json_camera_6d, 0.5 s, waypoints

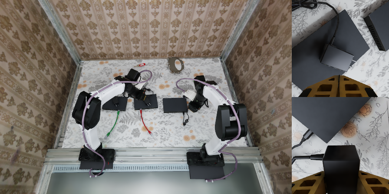R 303 64 994, 2 47 88, 69 -65 32, 32. L -20 5 1013, 48 35 81, 79 24 -57, 0. Camera 975, -3 -50 -86
{"right": {"position": [0.303, 0.064, 0.994], "rotation": [-0.722, -0.603, 0.339, 0.691, -0.646, 0.323], "gripper": 0.032}, "left": {"position": [-0.020, 0.005, 1.013], "rotation": [0.392, -0.907, 0.157, 0.788, 0.242, -0.566], "gripper": 0.000}}

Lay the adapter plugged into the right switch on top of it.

{"right": {"position": [0.223, 0.033, 1.005], "rotation": [-0.794, -0.528, 0.300, 0.607, -0.706, 0.365], "gripper": 0.020}, "left": {"position": [-0.020, 0.005, 1.013], "rotation": [0.392, -0.907, 0.157, 0.788, 0.242, -0.566], "gripper": 0.000}}
